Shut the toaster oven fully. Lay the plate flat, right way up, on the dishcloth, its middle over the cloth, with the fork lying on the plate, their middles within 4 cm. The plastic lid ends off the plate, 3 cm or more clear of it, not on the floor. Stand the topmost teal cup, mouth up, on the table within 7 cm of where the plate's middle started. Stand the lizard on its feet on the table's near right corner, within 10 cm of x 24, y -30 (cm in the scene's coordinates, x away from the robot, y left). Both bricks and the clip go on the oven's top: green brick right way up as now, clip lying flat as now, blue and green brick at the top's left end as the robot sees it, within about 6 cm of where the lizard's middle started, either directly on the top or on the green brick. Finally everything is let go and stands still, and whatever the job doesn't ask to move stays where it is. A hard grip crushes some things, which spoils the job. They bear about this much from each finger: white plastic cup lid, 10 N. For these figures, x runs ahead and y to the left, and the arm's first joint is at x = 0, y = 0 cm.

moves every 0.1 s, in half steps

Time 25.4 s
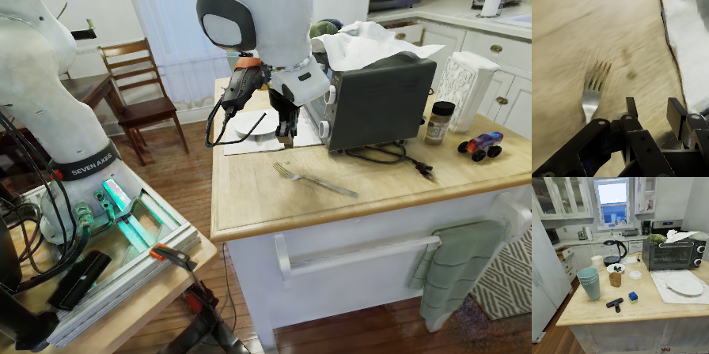C538 R508579386503595532529468590033e421437374

R554520427465534510505
R549528435469530509505
R544532444473526509500
R532530461481518506500
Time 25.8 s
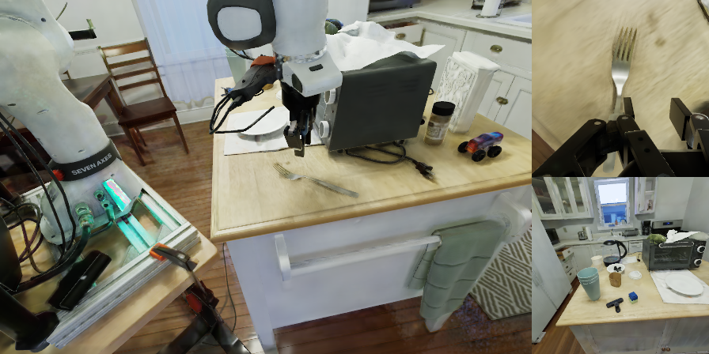C538 R514580376503599515542485589038e424439374

R530528467483516506500
R527524469485514505500
R525522468485512505500
R523520472487512505500
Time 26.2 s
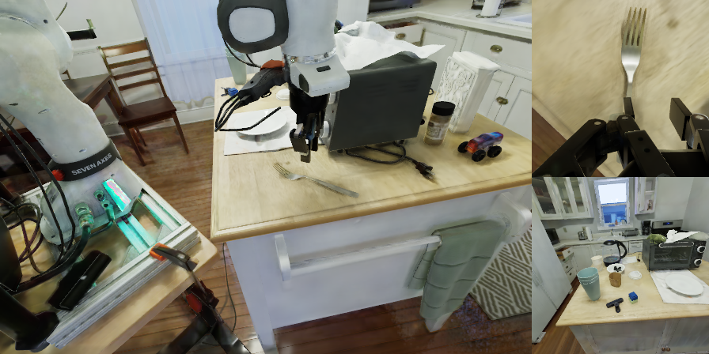C538 R517582372502600508548492587038e428440375

R521520474489510505500
R519520476489510505500
R517518476489510505500
R517518476489510505500
